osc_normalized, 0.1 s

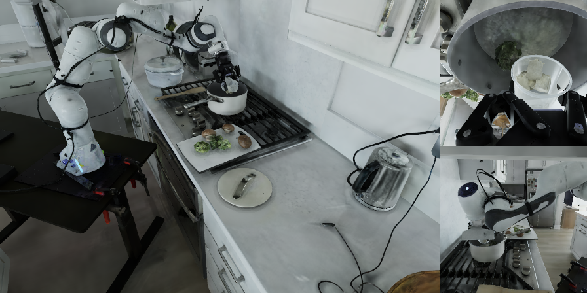R 570 452 158, 46 -40 -79, 66 75 -1, 61. Camera 905 -755 744, -25 76 -61, 95 31 0

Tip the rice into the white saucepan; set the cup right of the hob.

[-0.001, 0.000, -0.010, -0.039, -0.050, 0.001, -0.39]
